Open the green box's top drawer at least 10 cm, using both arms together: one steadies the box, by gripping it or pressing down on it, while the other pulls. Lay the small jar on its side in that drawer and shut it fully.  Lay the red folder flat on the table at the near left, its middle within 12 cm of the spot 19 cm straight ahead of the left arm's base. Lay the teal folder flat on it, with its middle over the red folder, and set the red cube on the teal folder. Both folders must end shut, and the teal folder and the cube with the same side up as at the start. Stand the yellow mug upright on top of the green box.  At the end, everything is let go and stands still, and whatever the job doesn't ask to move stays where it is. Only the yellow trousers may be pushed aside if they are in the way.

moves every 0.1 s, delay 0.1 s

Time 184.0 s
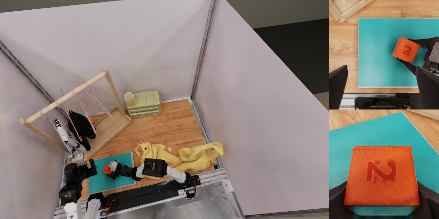C556 R393823328403516520520501598062 L381766320483564575597499523087

R502507499
R502506499
R502506500
R502506500
R502506500
R502506500
R502506500
R502506500
R502506500
R502505500
R502505500
R502505500
R502505500
R502505500500500498527
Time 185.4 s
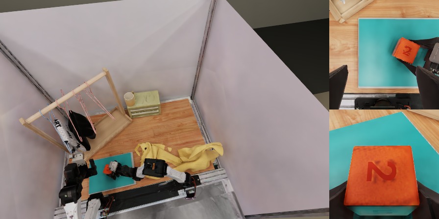C556 R393823328403516520520501598062 L381766320483564575597499523087

R502505500500500498527
R501505500500500498526
R496493500
R496492500
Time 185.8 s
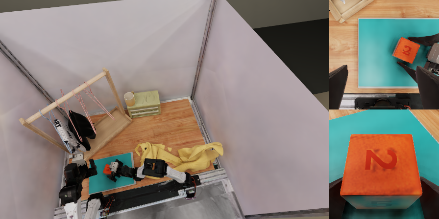C556 R395827328404520521521501598087 L381766320483564575597499523087

R496492500
R496493500
R507485497
R519478495
R532463493
R538448492500500503500
R539434498500501504500
